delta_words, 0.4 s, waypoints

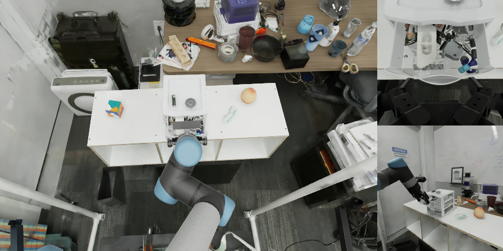R -10 858 372, -2 86 50, 100 0 5, 85. Camera 1303, 0 89 45, 100 0 0

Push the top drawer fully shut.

R left 3 away 37 tipaway 0 open 1
